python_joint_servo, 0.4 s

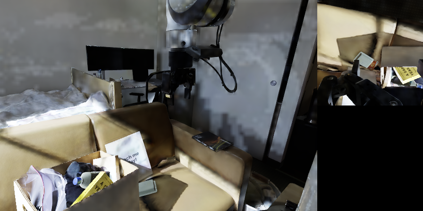R joints 4 -27 3 -142 -2 115 -1, 398 43 301, 1 -5 -100, -18 98 -5, 88. Camera 16 427 445, 76 -59 -28, -61 -79 2
arm.servo_j([0.075, -0.476, 0.056, -2.484, -0.029, 2.010, -0.017])
arm.gripper.move(0.088)

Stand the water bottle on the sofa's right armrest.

arm.servo_j([0.132, -0.264, 0.105, -2.344, -0.047, 2.073, -0.119])
